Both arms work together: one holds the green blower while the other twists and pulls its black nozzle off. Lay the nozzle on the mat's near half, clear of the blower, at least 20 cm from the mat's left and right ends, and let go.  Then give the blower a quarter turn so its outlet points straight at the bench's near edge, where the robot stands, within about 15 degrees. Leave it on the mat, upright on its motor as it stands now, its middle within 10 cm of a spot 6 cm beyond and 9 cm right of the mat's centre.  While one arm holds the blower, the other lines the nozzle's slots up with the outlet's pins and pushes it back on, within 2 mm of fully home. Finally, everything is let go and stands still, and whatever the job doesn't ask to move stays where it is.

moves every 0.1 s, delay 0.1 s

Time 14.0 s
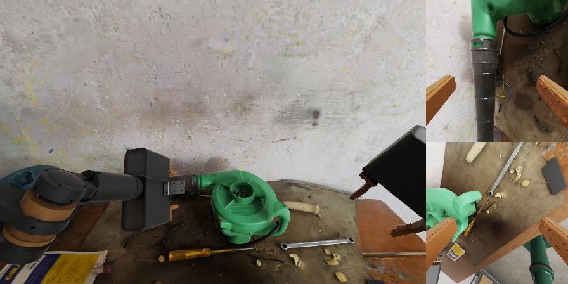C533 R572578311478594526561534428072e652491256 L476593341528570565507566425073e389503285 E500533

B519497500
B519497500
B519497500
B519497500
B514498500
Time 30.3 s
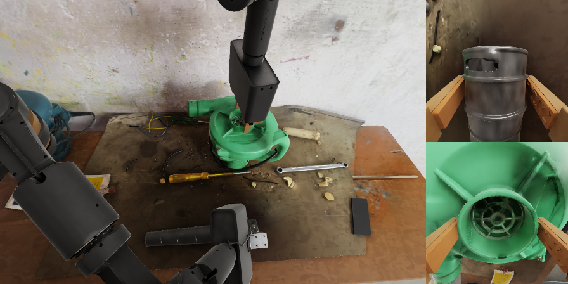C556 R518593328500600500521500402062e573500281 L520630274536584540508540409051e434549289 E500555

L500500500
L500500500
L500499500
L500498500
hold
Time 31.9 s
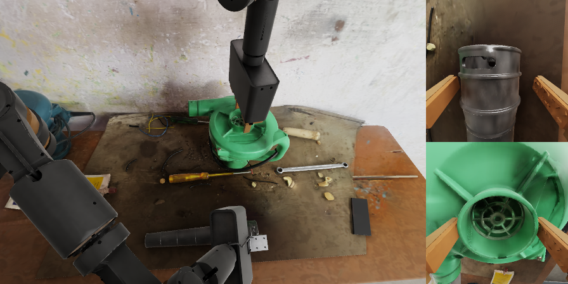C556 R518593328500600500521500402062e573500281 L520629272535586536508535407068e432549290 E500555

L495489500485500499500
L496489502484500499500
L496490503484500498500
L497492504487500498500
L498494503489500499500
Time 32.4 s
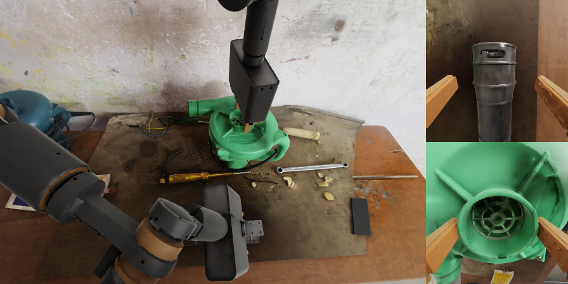C556 R518593328500600500521500402062e573500281 L517624272538592511507509401070e420548293 E500555

L499497502494499499500
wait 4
R500498500
R500495500
R501496500500495500490
R502499500500490500490
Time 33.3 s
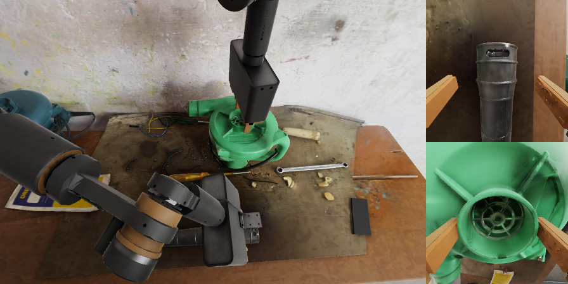C556 R518593328500600500522500403062e574500281 L517623273539592504507501400070e416549294 E500555

R502500500500486500490
R503500500500483500490
R503500500500482500490
R503500500500482500490
R503500500500481500490
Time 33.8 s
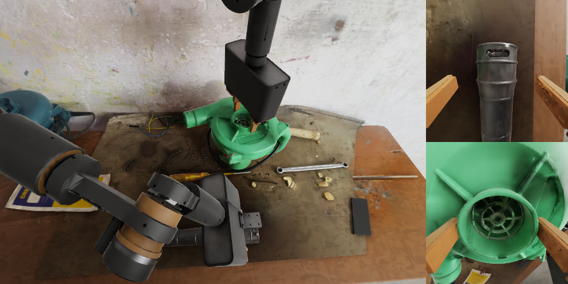C556 R519593328500600500550500413062e576500282 L517623273539592504507501400070e416549294 E500555

R503500500500482500490
R503500500500482500490
R503500500499482500490e501498499
R503500500499482500490e500497498
R503499501500482500490
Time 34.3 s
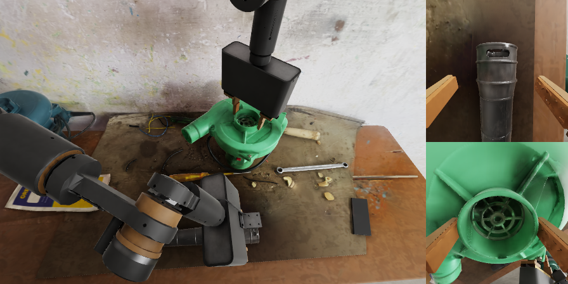C556 R521593328500600499577499436062e579501283 L517623273539592504507501400070e416549294 E500555

R504500500500482500490
R503500500500482501490
R503500500500482500490
R503500500500482500490e501497498
R503500500500481500490e500496497
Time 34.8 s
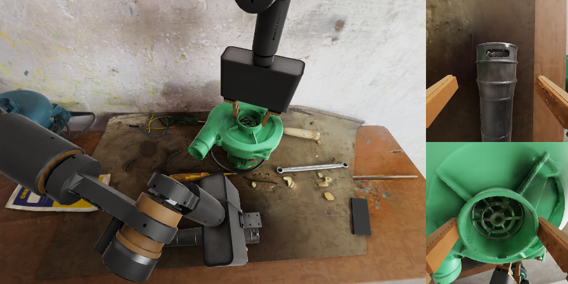C556 R522593328500600499594500467062e581501284 L517623273539592504507501400070e416549294 E500555

R504499501500482500490
R503500500500483500490
R503500500500484500490
R502500500500489500490
R502500500500490500490e497495496
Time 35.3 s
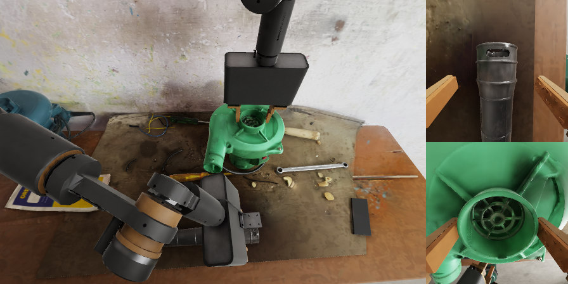C556 R524593328500600499600500498062e583501284 L517623273539592504507501400070e416549294 E500555

R502500500500487500490e497494495
R503499502500489500490
R502499500500490500490
R502500500500489500490
R501501500500494500490
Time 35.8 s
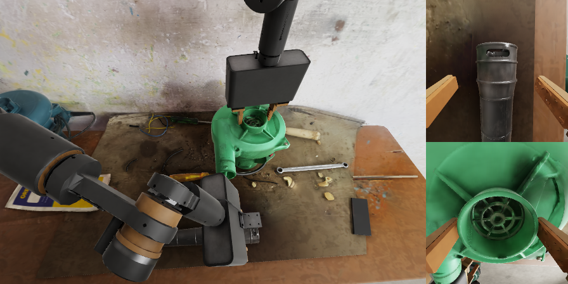C556 R525593328500600499598500519062e583500284 L517623273539592504507501400070e416549294 E500555

R501501500e495495496
R501502500e494495495
R501502501
R500503500
R500502501
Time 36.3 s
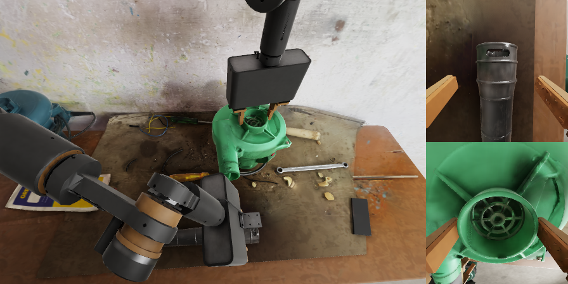C556 R525593328500600499598500522062e582499283 L517623273539592504507501400070e416550294 E500555

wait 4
L503509500e504506499
L510526500e510516498
L511530499e512519497
L505516498e507510498
L501504499
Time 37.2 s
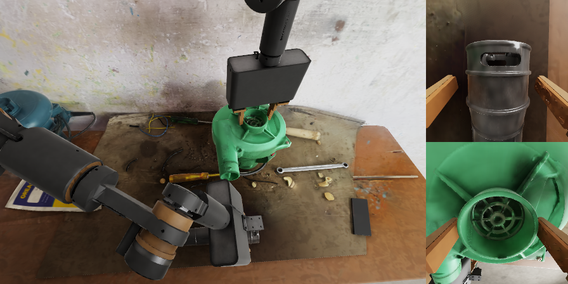C556 R525594328500600499598500522062e582499283 L520631273539592504508501400070e418554294 E500555

hold
hold
hold
L500500500499501500460
L500500500499501500460
L500500500500500500460
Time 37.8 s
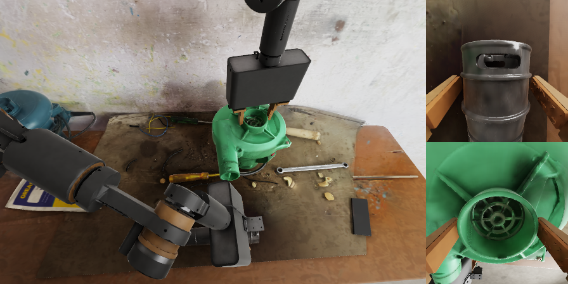C556 R525594328500600499598500522062e582499283 L520632273539592503507500400056e419555294 E500555

L500500500500500500460
L500500500500500500460
L500500500500500500460
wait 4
L500493500499497500490
L499486501498493499490
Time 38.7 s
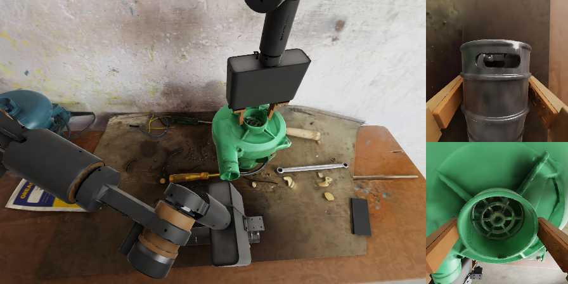C556 R525594328500600499598500522062e582499283 L520631273539592504508500400051e418555294 E500555

L499483502497488497490
L498484502497484496490
L497487503497483496490
L497488502496483497490
L497489502496483497490
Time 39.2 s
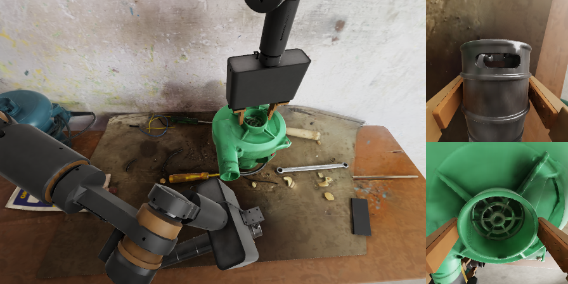C556 R525594328500600499598500522062e582499283 L519623274543590509534494406051e416553294 E500555

L498490503496483496490
L498491502496483496490
L497491502496483496490
L497491503496483496490
L497492503496483497490
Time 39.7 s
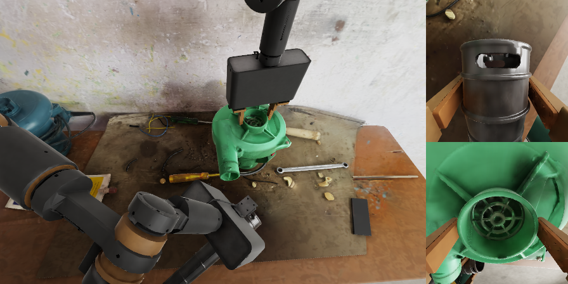C556 R525594328500600499598500522062e582499283 L518618275545588517562483423051e415555294 E500555

L497492503496483497490
L498491502496483496490
L497491503496483496490
L497491503496483496490
L497491504496483496490
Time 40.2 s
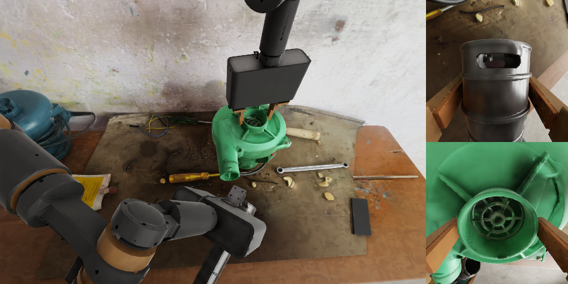C556 R525594328500600499598500522062e582499283 L515613278543586526582474450051e415556294 E500555

L497491504496483496490
L497491504496483497490
L497491504496483497490
L496489505496483496490
L496488506496483496490
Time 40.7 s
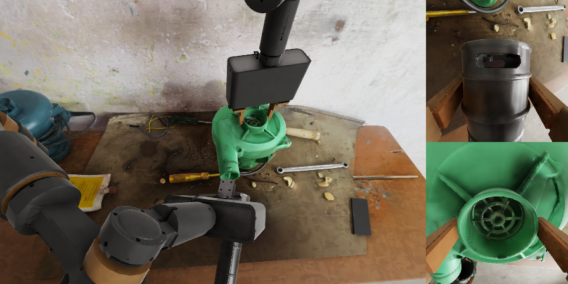C556 R525594328500600499598500522062e582499283 L513608280540586533592465481051e417557294 E500555

L496488507497485497490
L496488507497487497490
L496488508498491498490
L496489508499495499490
L498494504
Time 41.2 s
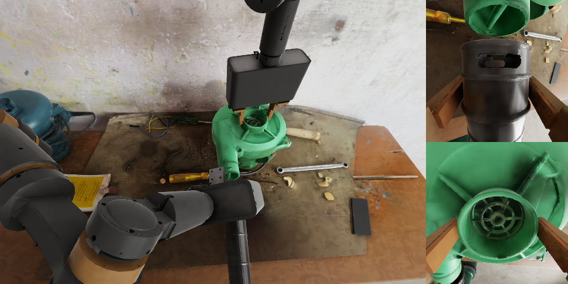C556 R525594328500600499598500522062e582499283 L511602284536586537592460504051e418556293 E500555

hold
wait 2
L500500503500500499490
L500500505
L500501507
L500501507
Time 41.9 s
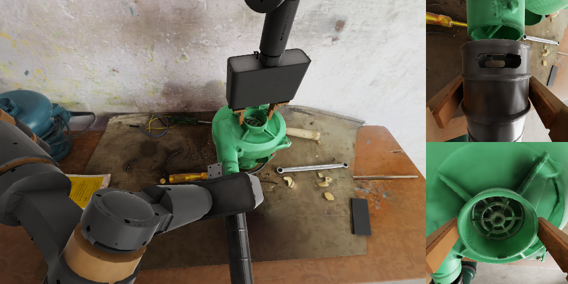C556 R525594328500600499598500522062e582499283 L511601286536585537591459506051e418555294 E500555

L499500506
L499500505
L500500505
L500500505
L500500504
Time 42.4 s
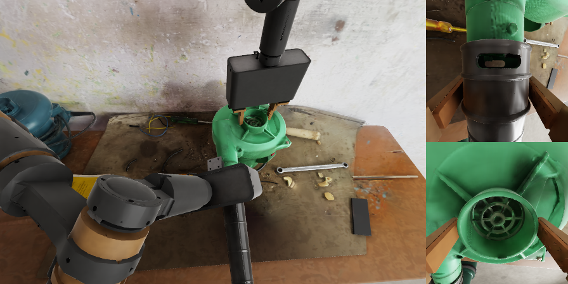C556 R525594328500600499598500522062e582499283 L510601288536586537591459506051e416555294 E500555

L499500503
L499500503
L500501504
L500500504
L500500503
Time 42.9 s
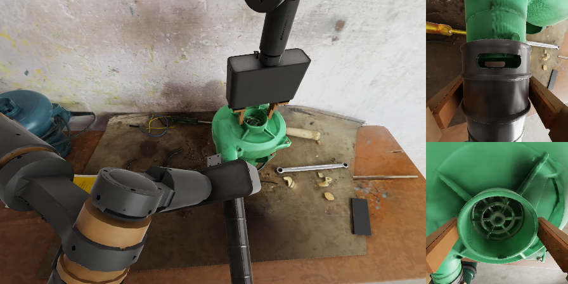C556 R525593329500600500598500522062e582499283 L510602290536586537591459506051e415556294 E500555

L500500502
L500500502
hold
L500500502
L500500503
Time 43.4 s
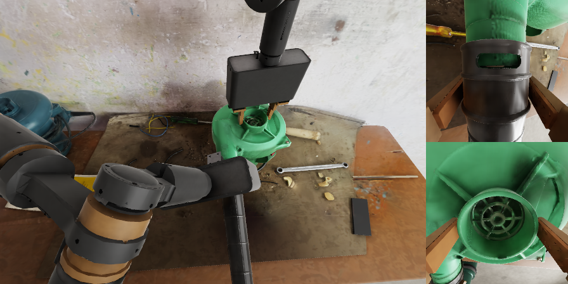C556 R525593329500600500598500522062e582499283 L510602291536586537591459506051e415556294 E500555

L499500503
L499500503
L500500502
L500500502
L500500502
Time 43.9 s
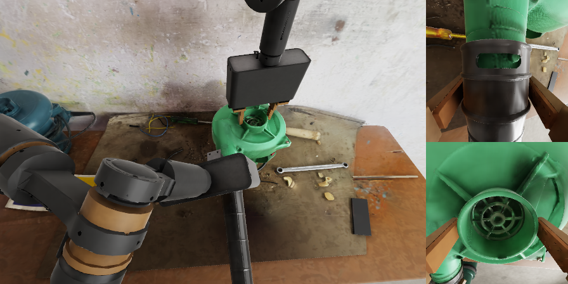C556 R525593329500600500598500522062e582499283 L510602292536586537591459506051e414556294 E500555

hold
hold
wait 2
L500501500500500504490
L499501500500500509490
L499500501499499514490
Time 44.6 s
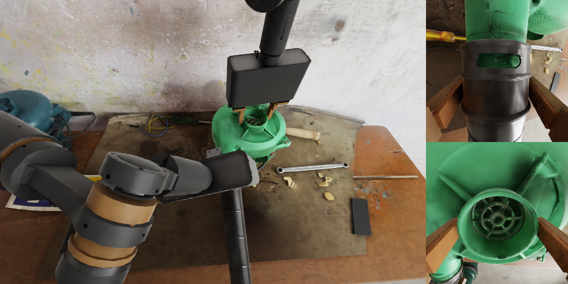C556 R525593329500600500598500520062e582499283 L510602293532587537593463506051e416554294 E500555

L500499500499500516490
L501498500500500516490
L500499500500500516490
L500499500499500517490
L500499500499500517490
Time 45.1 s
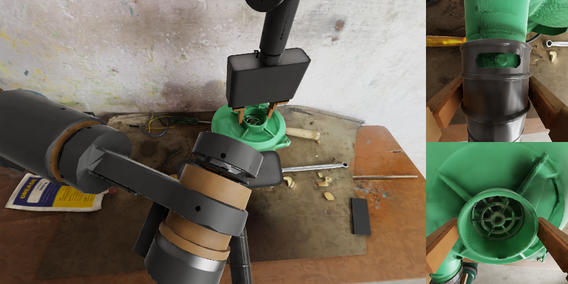C556 R525593329500600500598500521062e582499283 L509602293505594535599492507051e432544290 E500555

L500500500499500516490
L500500500499500516490
L500499500500500513490
L501500499500500510490
L501500500500500505490
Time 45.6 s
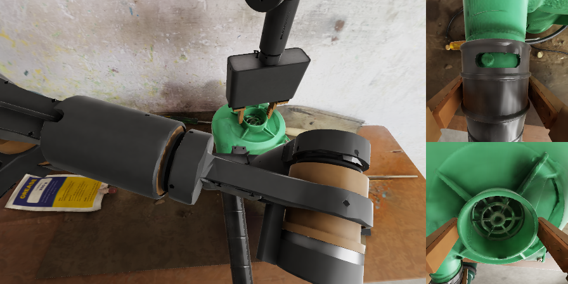C556 R525593329500600500598500522062e582499283 L509602293479592533598520507051e448539282 E500555

hold
hold
hold
R500500499500501500514 L500500500500500500523
R500500500500500500511 L500500499500500500523
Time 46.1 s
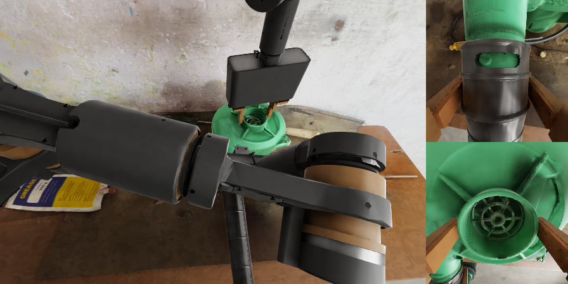C556 R525593329500600500597500522062e582499283 L509602293477591533597523507052e450539280 E500555

R501501500500500500509 L500500500500500500519
L500501500500500500507
hold
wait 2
R500497500 L500497500500500498500
R500494500 L501494500500500496500
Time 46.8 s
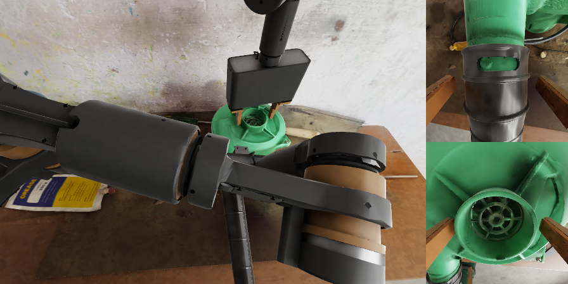C556 R525594329500600500597500523073e582499283 L509601293477591533597522507072e449538281 E500555

R499489500 L501488501500500494500
R500484500 L500484500501500492500
R500478500 L495476500501500488500
R500474500 L491470500501500485500
R499475501e494488489 L489471501501499486500
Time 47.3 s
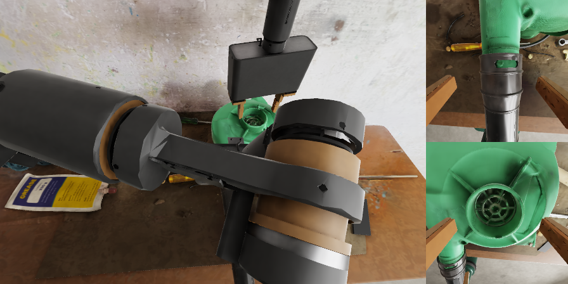C556 R526586329501600500597499522073e582496281 L508593293492593535600507506072e441535285 E500555

R499479501e492489489 L489474501501500488500
R500485501 L490481500500500491500
R500489501 L492486500500500493500
R500494500 L496493501500500496500
L499498501
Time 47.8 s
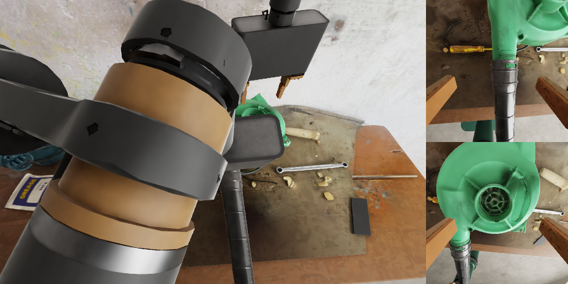C556 R526577329500600500598500522073e581492278 L503582293508593536599489506072e427533290 E500555

hold
hold
hold
hold
hold
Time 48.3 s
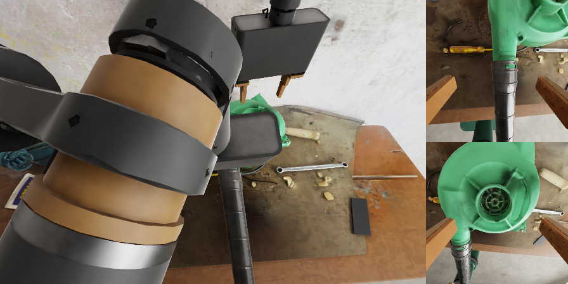C556 R526577329500600500598500522073e581492278 L503582293509593536599488506072e426533290 E500555

hold
hold
hold
hold
hold
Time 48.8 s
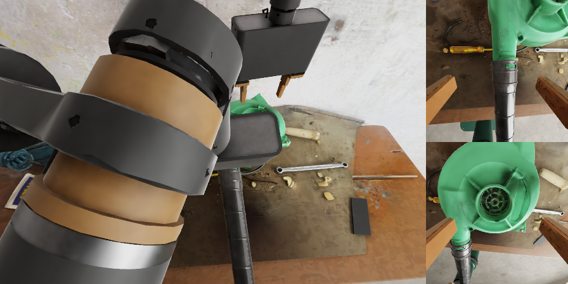C556 R526577329500600500598500522073e581492278 L503582293509593536599488506072e426533290 E500555

hold
hold
hold
hold
hold
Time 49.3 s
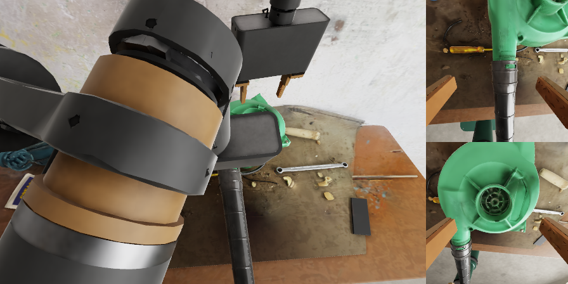C556 R526577329500600500598500522073e581492278 L503582293509593536599488506072e426533290 E500555

done
